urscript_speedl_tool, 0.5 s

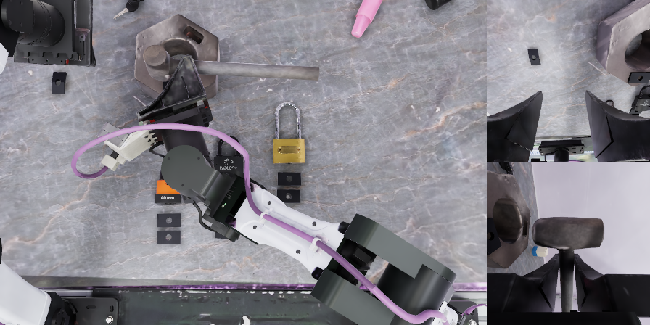R -88 674 247, -34 9 94, -1 -100 9, 22. L -268 694 275, 2 95 32, 100 0 -5, 59. Camera 851, 0 99 15, 100 0 0

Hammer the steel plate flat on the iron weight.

speedl(in_tool([0.004, -0.006, 0.002, 0.01, 0.01, 0.00]), a=5) # right
rq_move(255) # right
speedl(in_tool([0.000, 0.000, 0.000, 0.00, 0.00, 0.00]), a=5) # left
rq_move(82) # left
